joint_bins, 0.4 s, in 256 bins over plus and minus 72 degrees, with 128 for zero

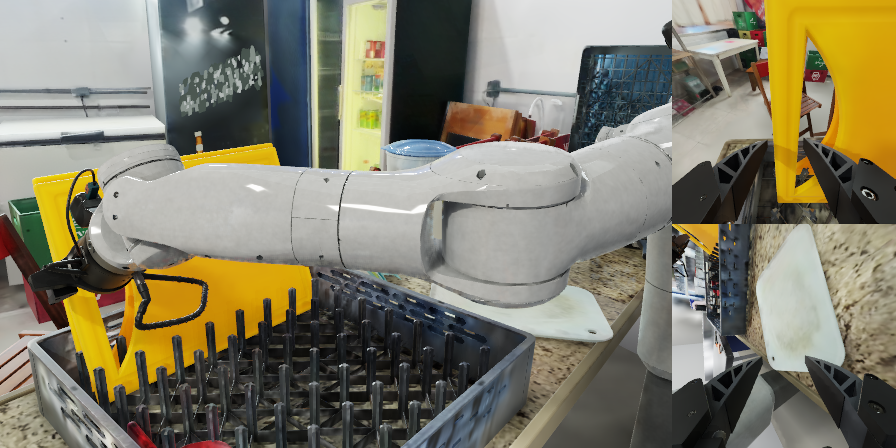R joints -45 17 20 -136 125 49 7, 203 -154 106, 1 74 -67, 16 -66 -73, 56. L joints 22 -14 -23 -52 -69 30 -28, 573 624 171, 82 0 -58, -1 -100 -1, 56. Camera -83 866 460, 64 -71 -31, -74 -67 1

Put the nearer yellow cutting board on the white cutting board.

138 91 147 134 143 139 98 159 126 119 129 141 132 125 124 27
